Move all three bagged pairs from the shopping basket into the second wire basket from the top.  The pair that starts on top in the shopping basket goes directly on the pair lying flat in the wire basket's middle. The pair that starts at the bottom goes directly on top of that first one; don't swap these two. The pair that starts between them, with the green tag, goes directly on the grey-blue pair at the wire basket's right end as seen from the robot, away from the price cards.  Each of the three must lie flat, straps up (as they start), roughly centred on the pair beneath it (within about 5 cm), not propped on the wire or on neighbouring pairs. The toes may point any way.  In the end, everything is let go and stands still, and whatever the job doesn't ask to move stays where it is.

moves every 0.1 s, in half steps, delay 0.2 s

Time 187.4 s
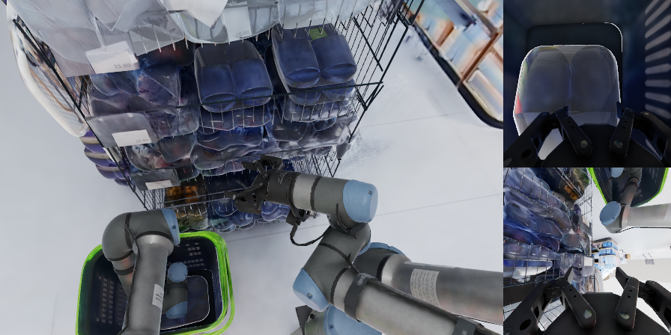C559 R487668344418542540456500410084 L408895322474597496485500599083

L500498502500498500460
L500496502500500500460
L500496502500500500460
L500496498500500500460
L500498498500500500460
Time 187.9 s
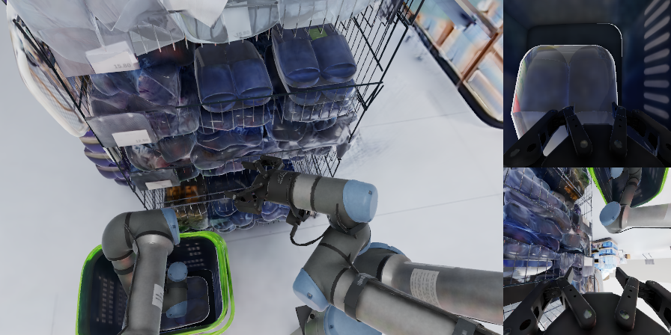C559 R487668344418542540456500410084 L408895322474597496485500599063

L500500498500500500460
L500500502500500500460
hold
hold
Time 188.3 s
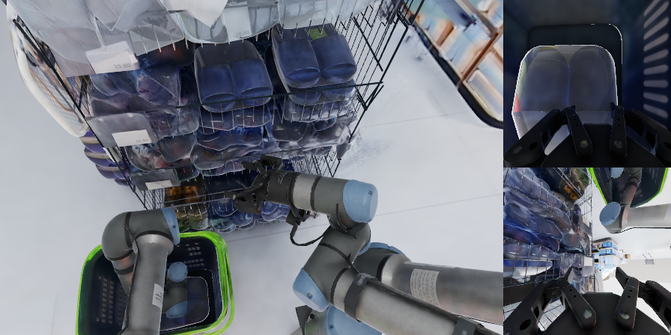C559 R487668344418542540456500410084 L408895322474597496485500599061

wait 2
L498452500
L498404498500498500490
L496368500
L496370502500496500490
L496372502500496500490
L496372500500494500490
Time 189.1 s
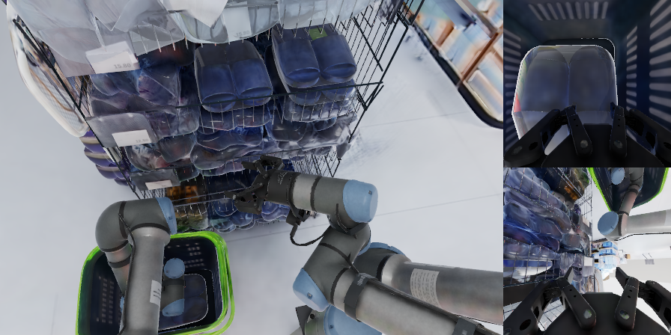C559 R487668344418542540456500410084 L408878321474597496484500599061

L496370500
L494370499502496500490
L496370500
L496372500500496500490
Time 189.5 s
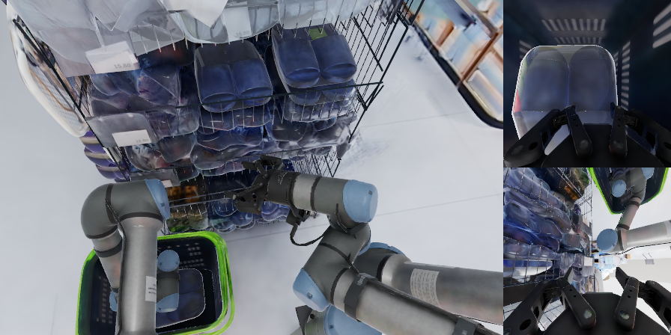C559 R487668344418542540456500410084 L407854321474597495481500598061

L496370500500496500490
L496372500500494500490
L496370500
L496372500500496500490
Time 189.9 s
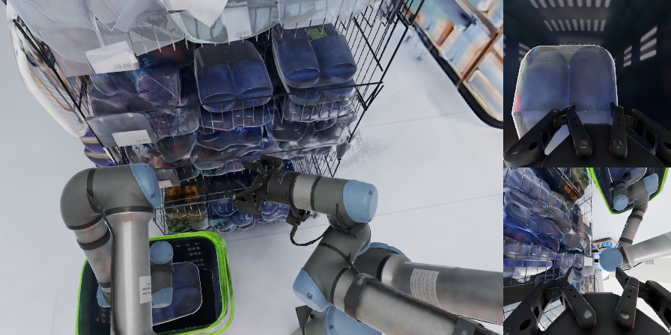C559 R487668344418542540456500410084 L406830321474597494479500598061

L496370500
L496372498500496500490
L500370500500492500490
L506372499500486500490
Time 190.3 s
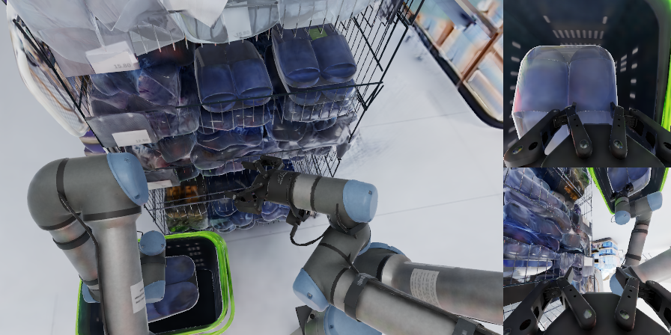C559 R487668344418542540456500410084 L406806321475597494477500597061

L524382501500474500490
L538392500500464500490
L546410501502458500490
L546420503502456500490
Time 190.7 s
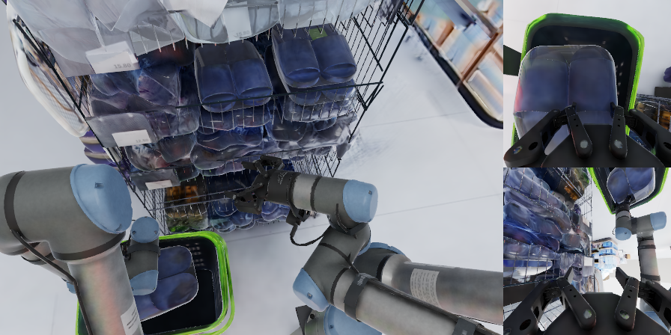C559 R487668344418542540456500410084 L408783320475596490466501594061

L544430503500456500490
L544430505500456500490
L542432503500456500490
L542434503502456500490
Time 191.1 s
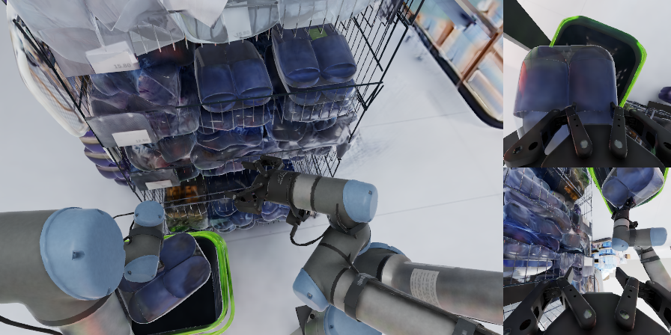C559 R487668344418542540456500410084 L416768321479596484441500581061

L540436502502456500490
L540438502500456500490
L540440502500456498490
L538440502500456498490
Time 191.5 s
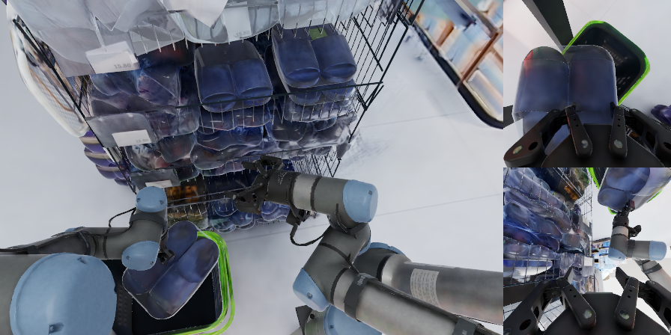C559 R487668344418542540456500410084 L424756321484596479421500561061

L538440502502456500490
L538440502500456500490
L538442502500456500490
L538442502500456500490
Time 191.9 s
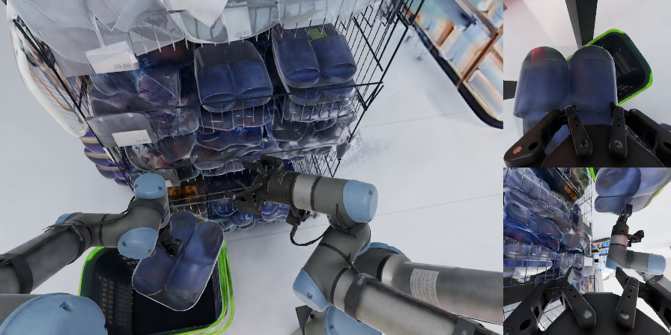C559 R487668344418542540456500410084 L431745321491597476407500536060

L538442502500456500490
L538442502500456500490
L536442504500456500490
L538442504500456500490
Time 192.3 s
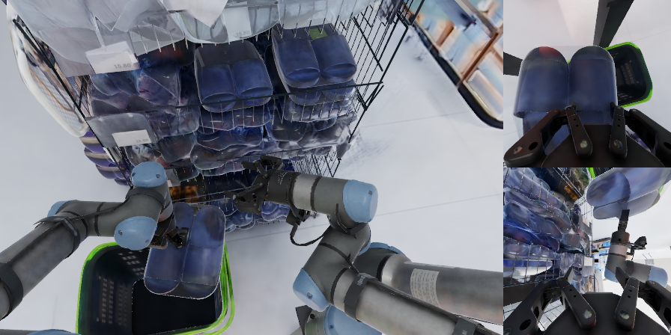C559 R487668344418542540456500410084 L438735321498596474400500509060

L538440502500456500490
L538440502500456500490
L538440502502456500490
L540440504502456500490
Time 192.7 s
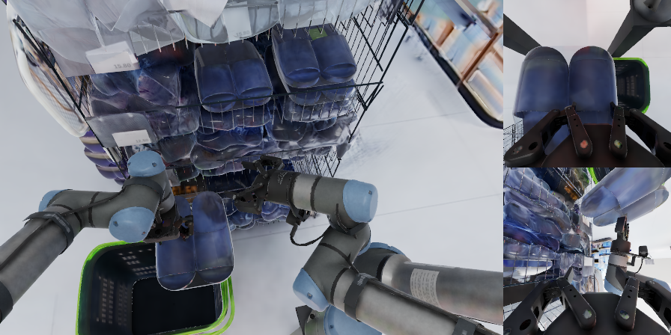C559 R487668344418542540456500410084 L445724321505596474402500480060

L542438503500456500490
L542436503500456500490
L542434503500456500490
L542432503500456500490
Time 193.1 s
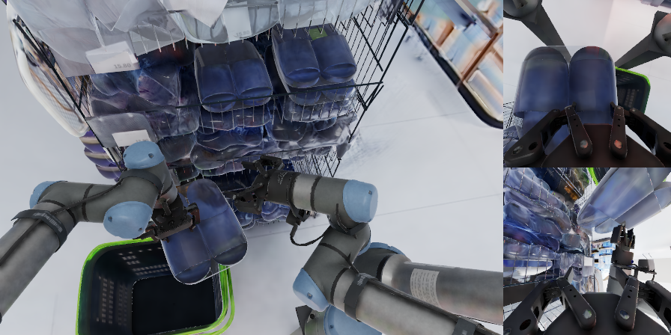C559 R487668344418542540456500410084 L452713322512597477412499453060

L544430505500456498490
L544430503500456498490
L548426503500456500490
L548422503500456500490
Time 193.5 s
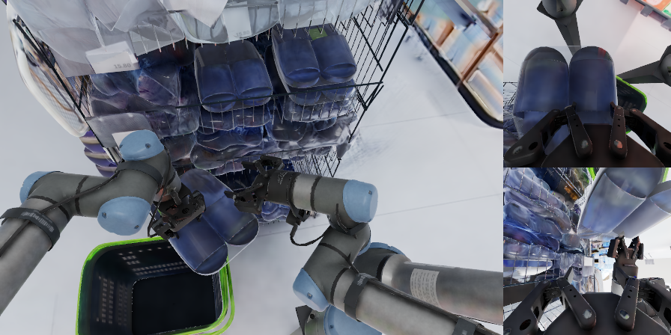C559 R487668344418542540456500410084 L460700322518596481428500430060

L540410502500462500490
L530400501500470500490
L516394502500480500490
L508394503500486500490
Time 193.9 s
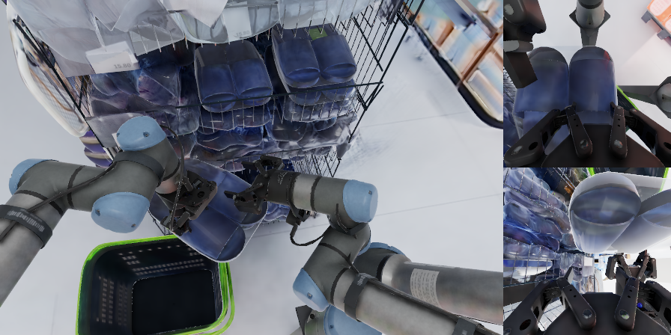C559 R487668344418542540456500410084 L468685323522596486449499414060

L500434502500494500490
L500472502
hold
hold
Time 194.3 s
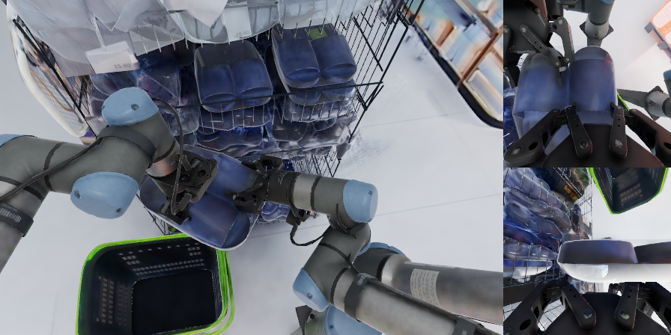C559 R487668344418542540456500410084 L469669323523597488456499410060

hold
R500500500500500500460
R500500500500500500460
R502498498500500500460
R502498498500500500460
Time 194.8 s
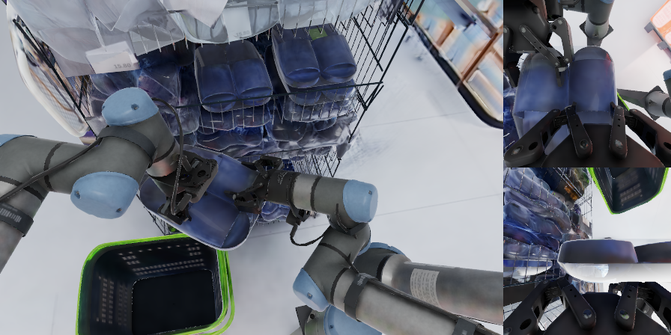C559 R487668344418542540456500410076 L469669323523597488456499410060

R502498498500500500460
R500498498500500500460
R500498498500500500460
R500498498500500500460
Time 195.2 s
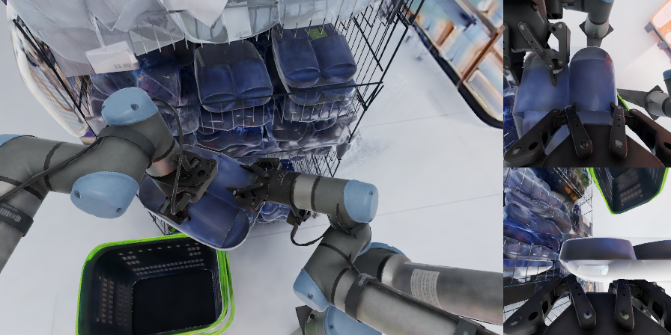C559 R487668344418542540456500410062 L469670323523597488456499410060

hold
hold
L502498500500500498523
L502498500500500498523
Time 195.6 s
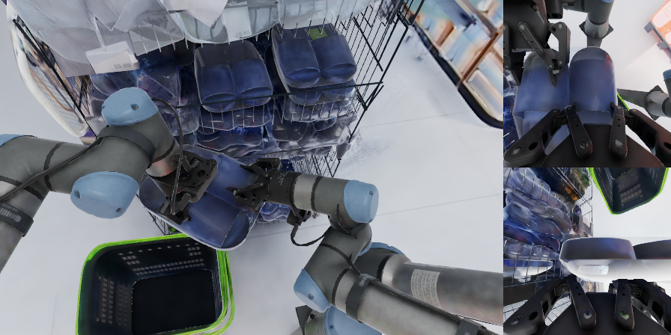C559 R488668344419542540456500410061 L469670323523597488456499410060

R498496500 L502486500500500498523
R498496500 L500476498502500500515
R500494500 L500466500
L500466498
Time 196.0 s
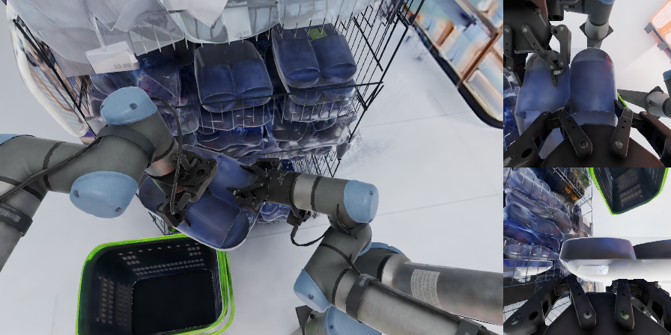C559 R487668344419542540456500410061 L469668323524596488456500410082

L498466500
R500496500 L498468500
R500496500 L500466500
R500496500 L500470500
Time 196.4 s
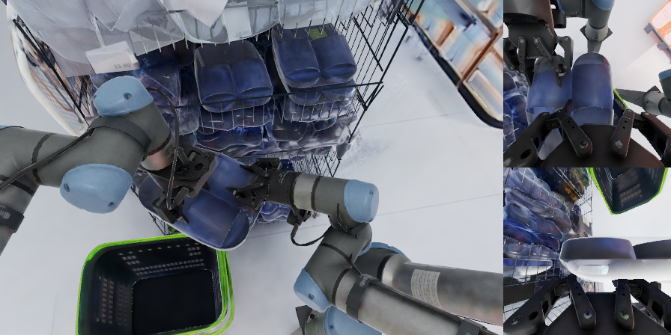C559 R487667344418542540456500410061 L469662323524597489456500410083

R534474516502508502490 L494438497498502500500
R567450530504516504490 L491404495498504500500
R594432539504522504490 L464390482500516500500
R592436539504522504490 L441404469500526500500
